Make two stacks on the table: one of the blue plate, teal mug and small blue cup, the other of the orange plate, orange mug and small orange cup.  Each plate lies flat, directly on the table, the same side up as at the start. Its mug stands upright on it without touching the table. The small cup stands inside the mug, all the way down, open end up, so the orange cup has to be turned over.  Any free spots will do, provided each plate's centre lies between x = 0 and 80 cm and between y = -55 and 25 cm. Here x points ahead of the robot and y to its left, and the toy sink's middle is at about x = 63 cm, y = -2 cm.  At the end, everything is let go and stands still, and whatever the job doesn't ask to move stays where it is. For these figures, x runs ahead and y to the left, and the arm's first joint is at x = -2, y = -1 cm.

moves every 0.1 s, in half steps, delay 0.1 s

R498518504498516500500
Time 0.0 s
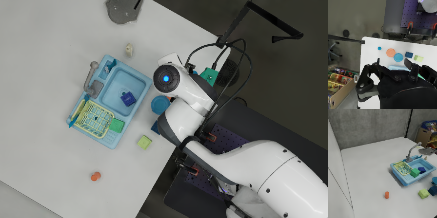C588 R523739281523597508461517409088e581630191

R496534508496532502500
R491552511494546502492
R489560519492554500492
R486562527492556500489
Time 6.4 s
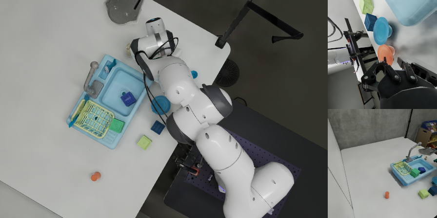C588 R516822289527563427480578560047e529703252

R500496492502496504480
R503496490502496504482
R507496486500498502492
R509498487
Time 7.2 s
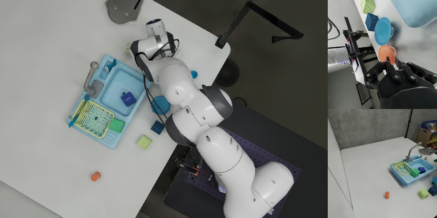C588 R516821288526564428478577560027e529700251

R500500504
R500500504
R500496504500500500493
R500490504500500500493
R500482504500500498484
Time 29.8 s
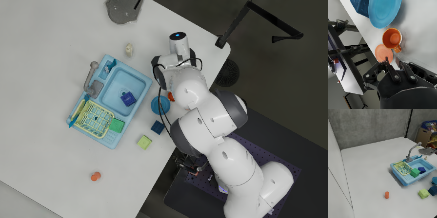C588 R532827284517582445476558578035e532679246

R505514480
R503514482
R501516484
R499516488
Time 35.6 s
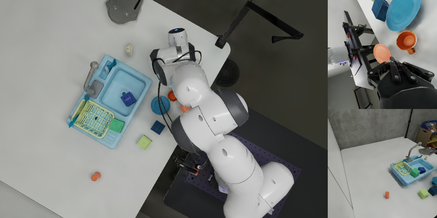C588 R533818277519568429479574564002e533681248

R515506511495498490498
R515506511497498490498
R515504511497498490498
R511506511497500492498
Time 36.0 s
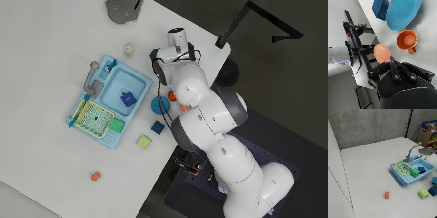C588 R534818277521566428480575563002e533682248

R505504508
R502504506
hold
hold
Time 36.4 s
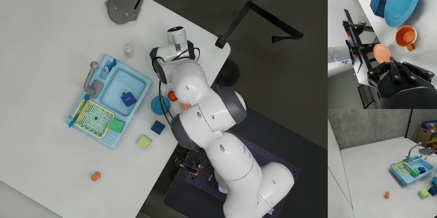C588 R535819278523565427482576562002e533684250

R496498498
R496498496
R498498496
R498498496
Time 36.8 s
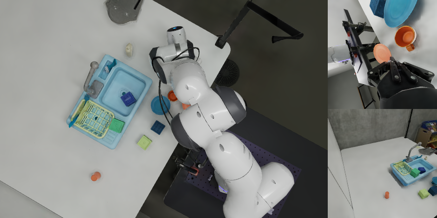C588 R535819278523565427482576562002e533685250

R500496498
R500496498
R500496498
R497508510506500502498
R493520522512500505498
R490530535518500505498
R489536541518500507498
R490534535516500505498
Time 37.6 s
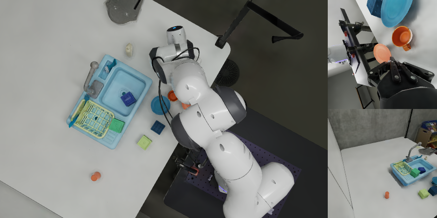C588 R534821281523568430481573565002e533685250

R490536531514500505498
R490536529514500505498
R490538525512500505498
R491536523512502505498
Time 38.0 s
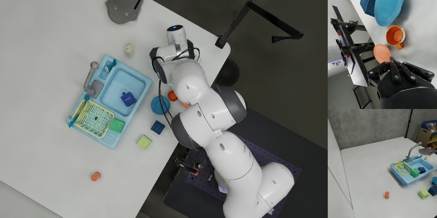C588 R534823285522572434480569569002e533685250

R491532519510502505498
R491532517508502504498
R491534515508502506498
R491536515510502507498
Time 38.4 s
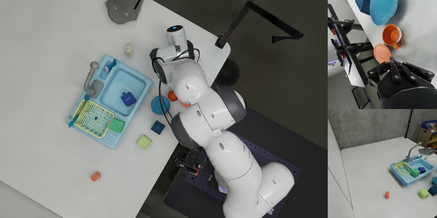C588 R534825287522574437479567571002e533686250

R491532513508502506498
R491526509506502504498
R492520507504502504498
R492518507504502504498
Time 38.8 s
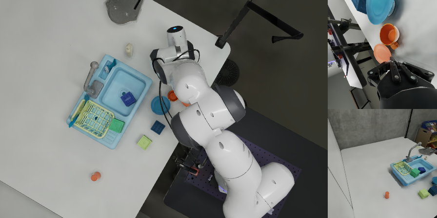C588 R534827287522576438479565572002e533686251

R492518507504502504498
R492518507504502504498
R494516506
R496512504
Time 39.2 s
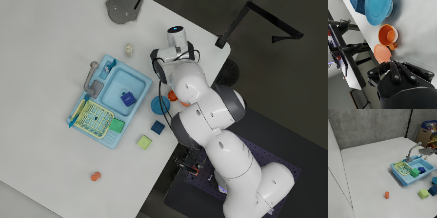C588 R533829288520576439479564573002e533687251

R498506504
hold
hold
hold
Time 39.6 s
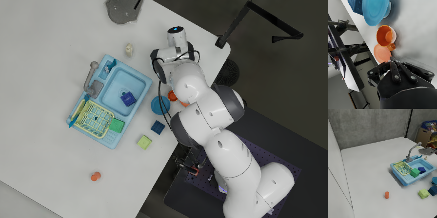C588 R532830288519577439478564574002e533688251

hold
R504498498
R504498498
R504498498
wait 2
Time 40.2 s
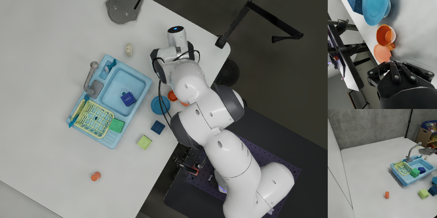C588 R532830289519577439478564574002e533688251

hold
hold
hold
hold
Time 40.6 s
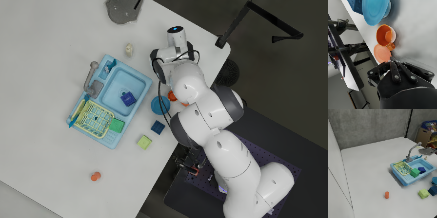C588 R532830289520577440478564574002e532688251

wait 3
R500498496500500500514
R500498498500500500510
R500498498500500500509
hold
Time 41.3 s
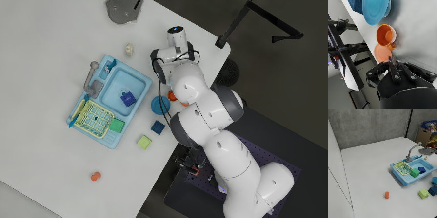C588 R533830288520577439478564574013e532688251

hold
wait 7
R495476510
R493454520502500502500
R479440511518502507534
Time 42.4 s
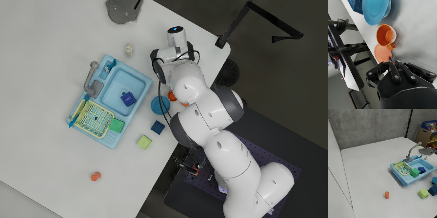C588 R532829289520577440478563574012e532686250

R468434494533502510534
R456442471545502515540
R447450447549502515540
R446464433551502515540
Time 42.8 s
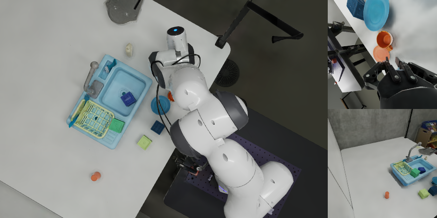C588 R527823291515587453475549583037e532676244

R450476431551504515540
R469484446537504510538
R477496456531504510529
R478506473529506510520
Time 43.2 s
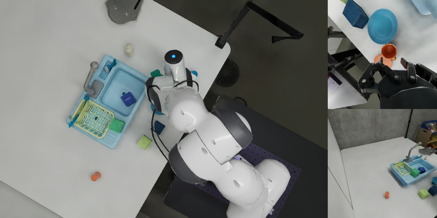C588 R520820283509596475472527592073e530663232

R475512482529506510511
R477512485523504509500
R479512489519500509500
R482512497517500509500
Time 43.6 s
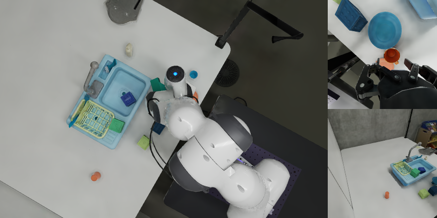C588 R518823279505599488474513596088e530661229

R484512501515500509500
R486514505513500509500
R486518507513500509500
R487518509512500507500
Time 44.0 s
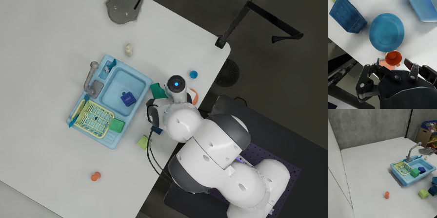C588 R517824278503600496474504596088e529661229

R487518509508500506500
R487514509506500504500
R487512509
R487510509
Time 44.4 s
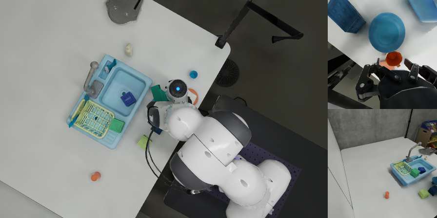C588 R516825278501600500474500596088e530662230

R487510509
R490510507
R491510509
R491508509
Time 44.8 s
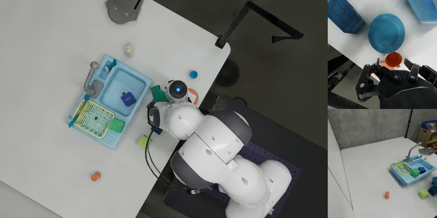C588 R516826278500600501474499596088e531662231

R494506508
R496502504
hold
hold
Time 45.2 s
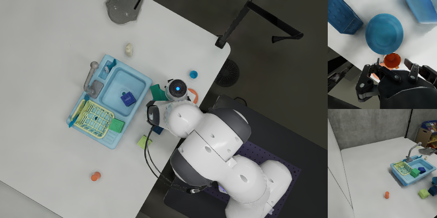C588 R515827279500600501474499596088e530663232

hold
hold
R500498498500500500460
R500498498500500500460
R500498498500500500460
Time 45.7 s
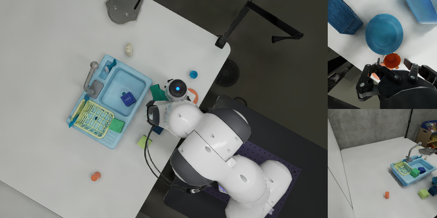C588 R515827279500600501474499597081e530663232

R500498498500500500460
R500498498500500500460
R500498498500500500460
R500498498500500500460
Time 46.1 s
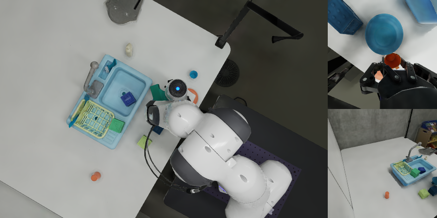C588 R515827279500600501474499597059e530663232

R500498498500500500460
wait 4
R508478504
R517458509500502500490
R538444504498518500490
R558434496498532500490
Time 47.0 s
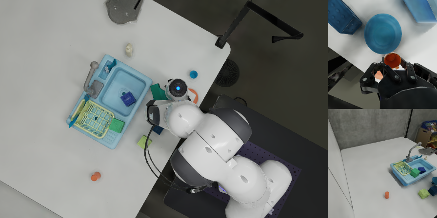C588 R516825281500600502475498597059e531662232

R575442481496546500490
R582452471494552502490
R562468472494538502490
R556484473494536502490
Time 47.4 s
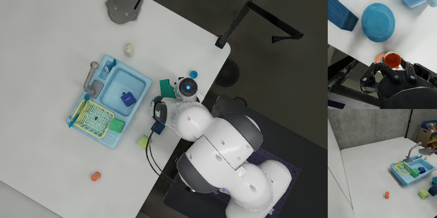C588 R526819280500600503494497600059e535657229

R549496479496536502490
R549504485496536502490
R535502490498526502490
R520510497500518502490
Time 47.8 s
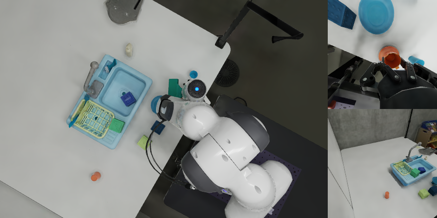C588 R533819277501600501509499600059e538655230

R508516499500512502490
R502520500500510500490
R504524502500506500490
R504524504
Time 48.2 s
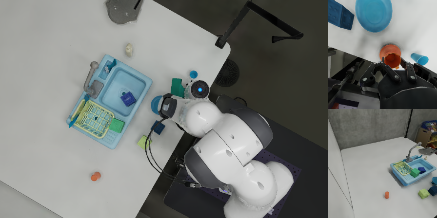C588 R535821276500600500515500599059e539656232

R501526508
R501528512
R501528514
R501524516
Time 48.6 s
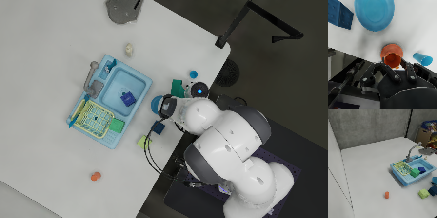C588 R535823275500600500516500599059e539657234

R501518516
R499514514
R499510514
R499510512
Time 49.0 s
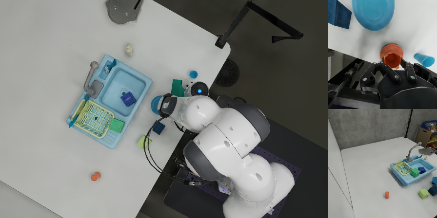C588 R535824275500600500516500599059e539659236

R499510512
R499508510
R501508508
R500504504
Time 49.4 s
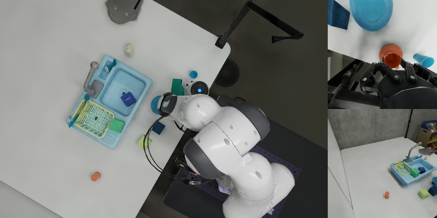C588 R535825277500600500517500599059e539659237

hold
hold
hold
hold
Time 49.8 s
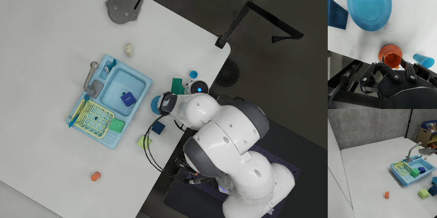C588 R535826277500600500517500599059e539660237

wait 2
R500498500500502500521
R500498500500502500521
R500498500500502500521
R500498500500500500515
